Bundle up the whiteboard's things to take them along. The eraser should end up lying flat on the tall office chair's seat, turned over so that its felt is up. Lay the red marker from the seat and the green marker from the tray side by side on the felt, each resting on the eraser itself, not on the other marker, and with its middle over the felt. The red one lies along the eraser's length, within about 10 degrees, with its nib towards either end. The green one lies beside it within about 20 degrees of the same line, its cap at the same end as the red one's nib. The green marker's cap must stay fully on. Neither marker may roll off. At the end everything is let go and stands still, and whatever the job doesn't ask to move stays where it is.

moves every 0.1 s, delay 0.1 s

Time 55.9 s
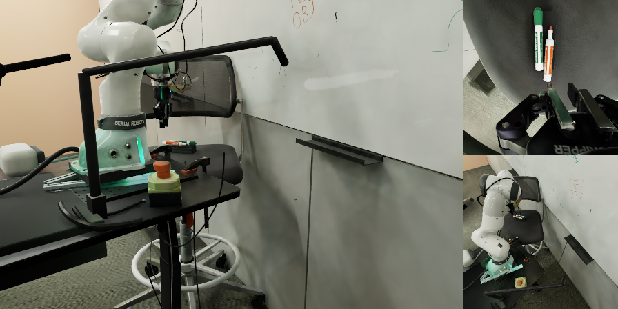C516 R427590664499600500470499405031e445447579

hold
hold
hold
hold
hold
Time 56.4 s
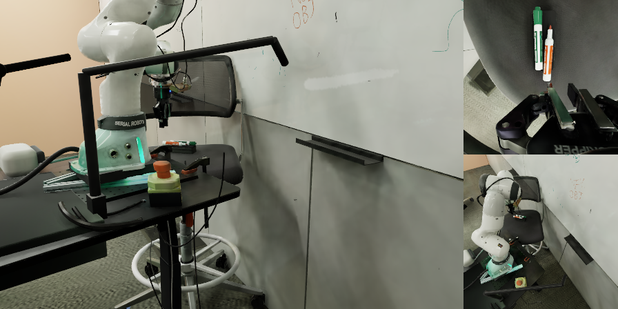C516 R426590664499600500470499405031e445446579

hold
hold
hold
hold
hold
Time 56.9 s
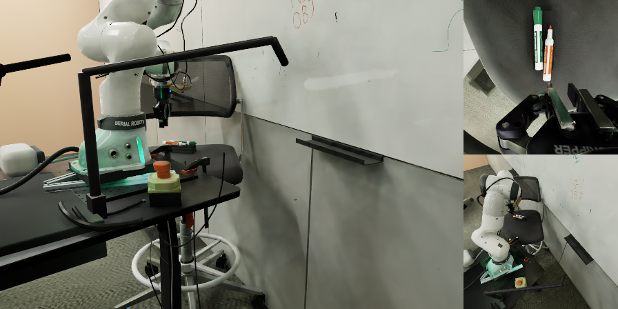C516 R426590664499600500470499405031e445446579

hold
hold
hold
hold
hold
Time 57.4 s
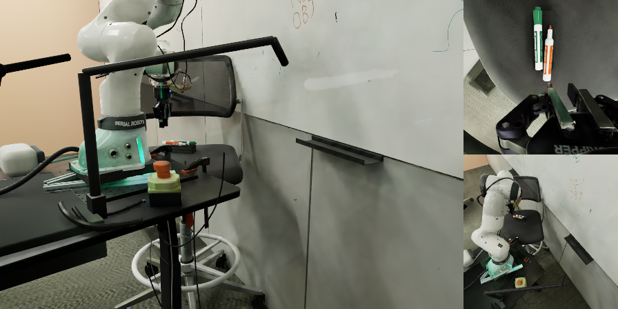C516 R426590664499600500470499405031e445446579

done
